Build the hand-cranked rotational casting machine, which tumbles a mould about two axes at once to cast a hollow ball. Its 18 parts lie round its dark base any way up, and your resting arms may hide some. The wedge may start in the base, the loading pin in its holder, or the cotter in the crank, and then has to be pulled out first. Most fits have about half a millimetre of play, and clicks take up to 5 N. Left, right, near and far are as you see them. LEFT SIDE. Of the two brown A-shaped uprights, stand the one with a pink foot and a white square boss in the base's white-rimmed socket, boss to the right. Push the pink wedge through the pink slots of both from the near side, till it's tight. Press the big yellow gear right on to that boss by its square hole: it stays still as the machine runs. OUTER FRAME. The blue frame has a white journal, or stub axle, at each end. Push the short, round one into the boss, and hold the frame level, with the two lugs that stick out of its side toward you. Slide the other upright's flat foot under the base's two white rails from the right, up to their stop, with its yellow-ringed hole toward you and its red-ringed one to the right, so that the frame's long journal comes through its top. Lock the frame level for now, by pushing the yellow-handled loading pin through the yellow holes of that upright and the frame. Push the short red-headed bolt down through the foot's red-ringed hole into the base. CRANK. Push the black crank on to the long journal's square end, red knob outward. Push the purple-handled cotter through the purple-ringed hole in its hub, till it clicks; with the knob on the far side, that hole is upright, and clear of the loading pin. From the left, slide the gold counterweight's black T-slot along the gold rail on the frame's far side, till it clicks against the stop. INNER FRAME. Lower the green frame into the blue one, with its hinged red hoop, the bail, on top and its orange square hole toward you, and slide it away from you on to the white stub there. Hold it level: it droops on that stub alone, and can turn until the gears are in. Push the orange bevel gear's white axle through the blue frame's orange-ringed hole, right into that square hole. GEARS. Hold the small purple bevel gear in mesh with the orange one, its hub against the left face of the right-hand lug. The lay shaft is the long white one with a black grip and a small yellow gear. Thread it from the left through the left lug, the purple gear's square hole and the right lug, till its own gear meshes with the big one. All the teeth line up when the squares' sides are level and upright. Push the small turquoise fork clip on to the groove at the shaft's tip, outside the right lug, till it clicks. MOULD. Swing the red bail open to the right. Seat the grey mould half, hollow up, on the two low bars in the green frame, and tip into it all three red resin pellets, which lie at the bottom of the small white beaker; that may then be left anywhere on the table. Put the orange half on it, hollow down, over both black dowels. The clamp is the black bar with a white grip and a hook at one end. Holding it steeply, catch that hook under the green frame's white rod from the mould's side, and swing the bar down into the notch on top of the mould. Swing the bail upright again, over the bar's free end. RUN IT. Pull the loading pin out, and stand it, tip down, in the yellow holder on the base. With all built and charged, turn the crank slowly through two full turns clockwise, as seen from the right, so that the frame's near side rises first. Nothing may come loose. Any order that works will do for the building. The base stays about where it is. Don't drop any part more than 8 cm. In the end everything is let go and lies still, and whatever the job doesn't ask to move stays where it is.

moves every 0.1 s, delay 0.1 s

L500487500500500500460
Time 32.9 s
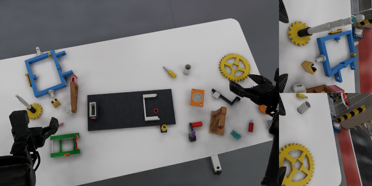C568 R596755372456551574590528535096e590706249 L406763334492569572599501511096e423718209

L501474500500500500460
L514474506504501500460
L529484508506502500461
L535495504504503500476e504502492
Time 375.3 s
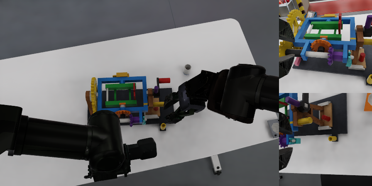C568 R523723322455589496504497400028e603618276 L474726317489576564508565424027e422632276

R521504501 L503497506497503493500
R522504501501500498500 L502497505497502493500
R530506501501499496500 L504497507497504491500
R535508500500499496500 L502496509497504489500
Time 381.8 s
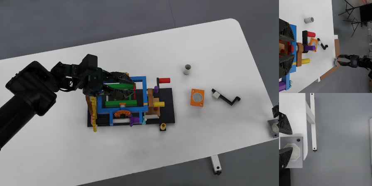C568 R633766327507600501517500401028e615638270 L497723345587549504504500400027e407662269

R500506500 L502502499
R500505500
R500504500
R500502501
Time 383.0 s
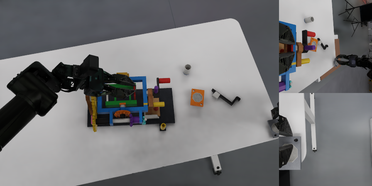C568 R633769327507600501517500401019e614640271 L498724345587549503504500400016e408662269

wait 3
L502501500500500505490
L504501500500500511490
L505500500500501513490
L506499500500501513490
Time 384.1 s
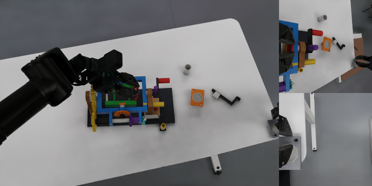C568 R633769327507600501517500401019e614640271 L501726345570571502504499400016e414651274

L506499501501500513490
L506499501501500513490
L506500500500501513490e523491507
L506501501500501513490e525494506
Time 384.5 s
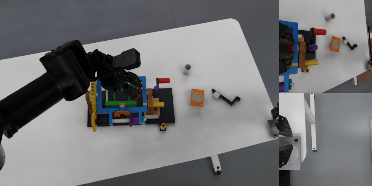C568 R633769327507600501517500401019e614640271 L503727345555583502503500400016e421644277

L505499502500500506490
L502497501
L500497501
L501498501
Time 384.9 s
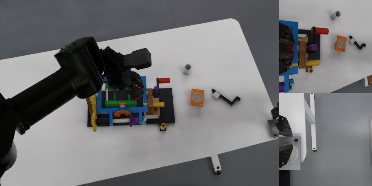C568 R633769327507600501517500401019e614640271 L504727345548588501503500400016e427643279

L501498501
L501498500
L501498500
L501498500
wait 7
L500499500
L500498500500500501490
hold
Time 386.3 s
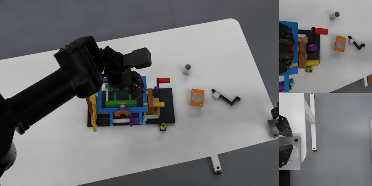C568 R633769327507600501517500401019e614640271 L504727345548588501503500400016e427643279

hold
L500501500500500500514
L500501500500500500513
L500501500500500501510
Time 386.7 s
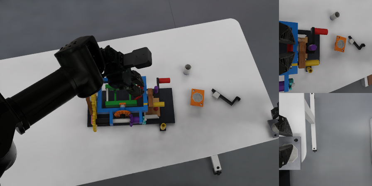C568 R633769327507600501517500401019e614640271 L504726345548588501503500400020e427643279

hold
hold
hold
hold
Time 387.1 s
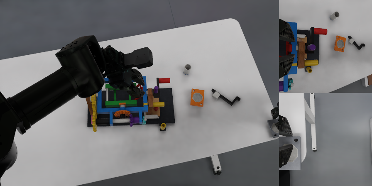C568 R633769327507600501517500401019e614640271 L505726345548588501503500400027e427642279

L496495500
L494490500
L491481500
L489476499
L494483500e489497497
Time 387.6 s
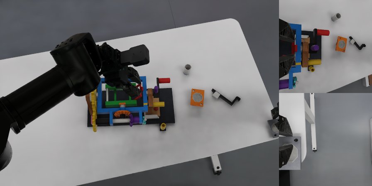C568 R633769327507600501517500401019e614640271 L501722345547588501503500400027e425640278

L499493499e494503499
L504500496
L502500498
hold
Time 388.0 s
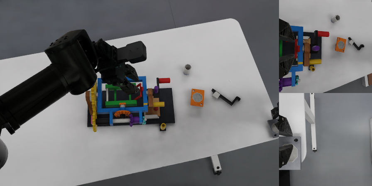C568 R633769327507600501517500401019e614640271 L500718346547588502503500400027e422640277

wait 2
R500486500 L490500493501496498500
R500471500 L479500487503491497500
R495463504501498500490 L476500484502489497500
R489463505502496500490 L482499484502490496500
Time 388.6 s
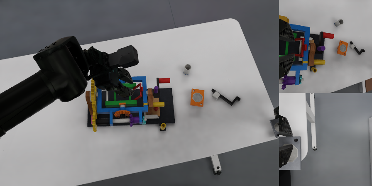C568 R634762326507600500517499402019e616636268 L494719343549587509512503401027e414640274

R486463505501495501490 L484499486502490496500
R491475504501497501490 L489500489501493497500
R491475505501496500490 L491500490502493497500e479510488
R488470502500495500490e495476496 L488500490502491496500
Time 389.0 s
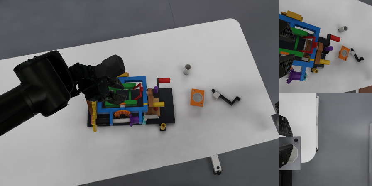C568 R629750327507600501523499403019e617627263 L488718339551584518526505404027e402642268

R485464505501494500490e493472496 L485500488501490495500
R491475504501496500490 L491500492501493496500
R490476502500495500490 L491500491501493496500
R487471501499494500490 L488500490502491495500
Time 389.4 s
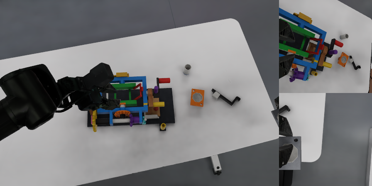C568 R625739328507600502529500404019e616619261 L483718336552581527538506408027e394646262

R484464504500493500490 L485500489502490495500
R490476503501495500490 L492500491501494496500
R487479503501495500490 L492499492501494495500
R480476502500493500490 L488499491502491494500
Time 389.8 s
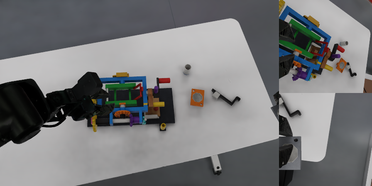C568 R620729328506600502537499407019e614612259 L478718333554576536549506413027e386649254

R475470505500492500490 L483501488502490494500
R483479504500495501490 L491501490501494496500
R481483504501494501490 L489500490501494495500
R474482504500492500490 L485498489502491493500
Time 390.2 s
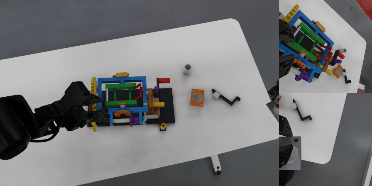C568 R612720329506600502545499411019e611607258 L473718329554571544560505420027e380652245

R468478506500491500490e488485502 L479502487502490493500
R478485505501494500490 L488502489501494495500e489509476
R478489503500493500490 L491502491500496497500
R470489504500492500490 L491499493501497497500
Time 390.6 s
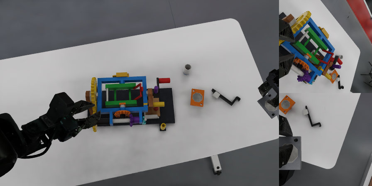C568 R602714331505600503554500416019e608602258 L467718325554566552568502427027e375654234

R464487505500490500490 L489499493501496497500
R476492503500493500490 L493500494500497498500
R476494503500494500490 L498501496
R470494503500492500490
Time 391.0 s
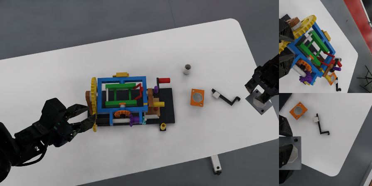C568 R590710332505600504562500422019e605600260 L463718323554564555571500430027e373655228

R463493504500490500490
R475496503499493500490
R475497503499493500490
R470497504500492500490
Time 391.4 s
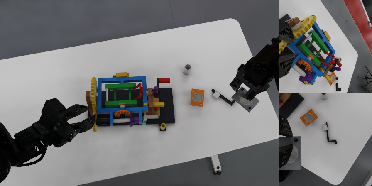C568 R579708333504600504571500429019e601598263 L463718323554564555572500430027e373655228

R462496505500490500490e490499511
R474498502500493500490e494501508
R475499503500493500490
R469499504500491500490
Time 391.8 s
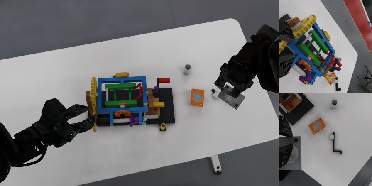C568 R567706334504600504578500437019e597598267 L463718323554564555572500430027e373655228

R462499505500489500490
R475500504500493500490
R475500504500494500490
R469500505500492500490
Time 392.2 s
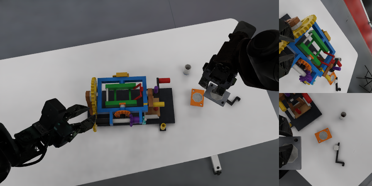C568 R555706336504600505585500447019e591597271 L463718323554564555572500430027e373655228

R461500505500490500490
R474501503500493500490
R475501503500493500490
R469501505500492500490
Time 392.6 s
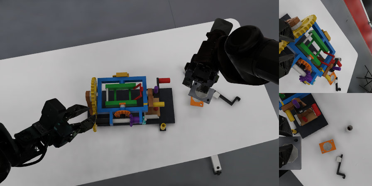C568 R543706337503600505590499456019e584597276 L463718323554564555572500430027e373655228

R462501505500491500490
R474501503500494500490
R475502503500494500490e488506510
R469502505500492500490e484507512
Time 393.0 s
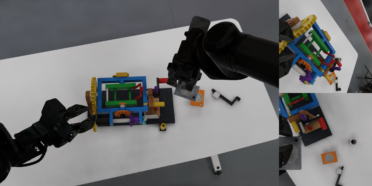C568 R532706339503600506594499465019e576598280 L463718323554564555572500430027e373655228

R462503504500491500490
R475502503501494500490
R475503503500494500490
R469504505500493500490
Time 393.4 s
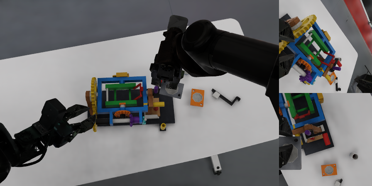C568 R520707340502600506597500475019e569600284 L463718323554564555572500430027e373655228

R463505504500492500490
R475503502500494500490
R476505503500495500490
R470507505500494499490e485519513
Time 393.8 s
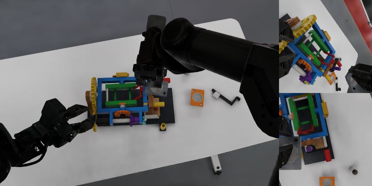C568 R508709341501600507599500484018e561604288 L463718323554564555572500430027e373655228

R464509504500492499490e481523514
R473507502500495501490
R476510502500496500490
R472514504500495500490
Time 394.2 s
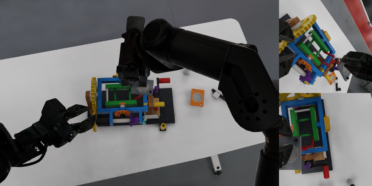C568 R497712343501600507600499492019e554611292 L463718323554564555572500430027e373655228

R467519503500494500490e478528511
R479513502500496500490e489523509
R481515500499497501490
R481517503500497500490
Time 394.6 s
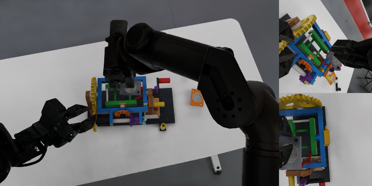C568 R487717344501600507600499498019e547619295 L463718323554564555572500430027e373655228

R481519501500496500490
R485515501500497500490
R489512501
R492508501500498500490e496514503
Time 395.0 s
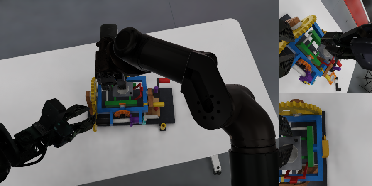C568 R480724345501600508600499502019e541625296 L463718323554564555572500430027e373655228

R496508500e500512503
R497508499
R500508500
R500507501
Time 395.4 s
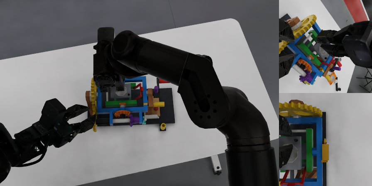C568 R479727345501600507600499504019e540629297 L463718323554564555572500430027e373655228

R500507500
R500508500
R500505500
R500503500
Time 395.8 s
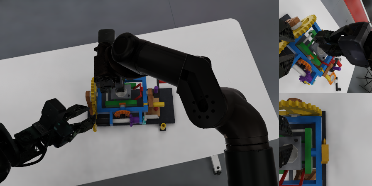C568 R479730345501600507600499504019e540630297 L463718323554564555572500430027e373655228

hold
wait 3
R501503501500501499490
R501506501
R501505500
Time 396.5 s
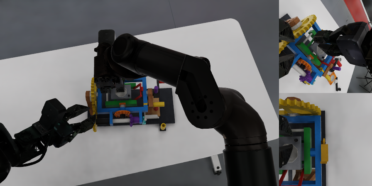C568 R479731345501600508600499503018e539631297 L463718323554564555572500430027e373655228

R501505500500500498490
R501506501
R501506500500500498490
R502503500
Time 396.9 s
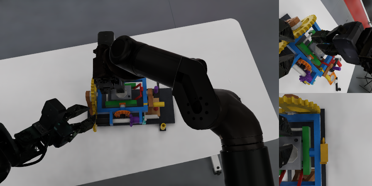C568 R479733345503600508600497503018e538632297 L463718323554564555572500430027e373655228

hold
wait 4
R501501499
R501502499
R500502500
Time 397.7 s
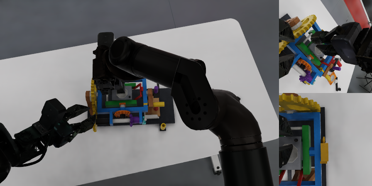C568 R480734345504600508600496503018e538633297 L463718323554564555572500430027e373655228

R500503501
R500503501
R500503501
R499505500
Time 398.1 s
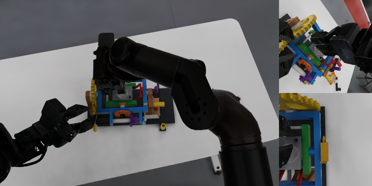C568 R480734345504600508600495503018e538634297 L463718323554564555572500430027e373655228

R499508500
R500507500
R500506500
R499506500
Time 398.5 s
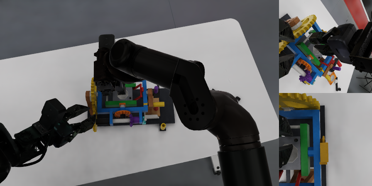C568 R480737345504600508600495503018e537635297 L463718323554564555572500430027e373655228

R499506500
R500505500
R500504500
R500502500
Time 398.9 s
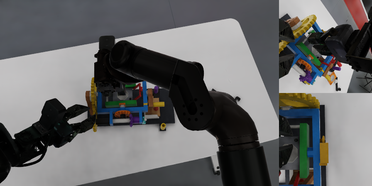C568 R480738345504600508600496503018e537636297 L463718323554564555572500430027e373655228

R500502500
R500502500
R500502500
R500502500
R500500500
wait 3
R501500500500500500514
R502500500500500500506
R502498500
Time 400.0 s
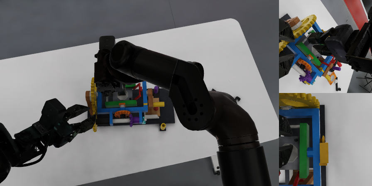C568 R480739345504600508600495503022e537636297 L463718323554564555572500430027e373655228

R499496500
R499491500
R499486500
R498479500
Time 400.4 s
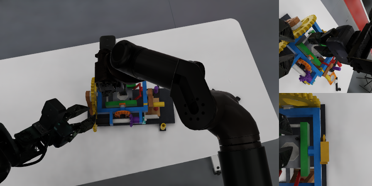C568 R481737345505600508600495503024e538634297 L463718323554564555572500430027e373655228

R498476499
R498474499
R498474499
R498480499
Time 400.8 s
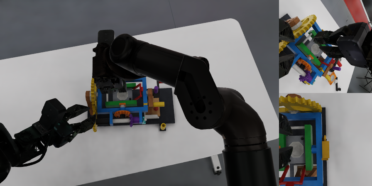C568 R480728344505600508600495502024e539630297 L463718323554564555572500430027e373655228

R498485499
R500492499
R499496500
hold
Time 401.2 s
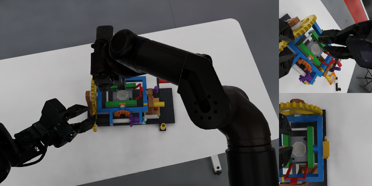C568 R480724344504600508600495502024e540627296 L463718323554564555572500430027e373655228

hold
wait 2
R505496501501505501524
R510494503502510502524
R516491505503514502519
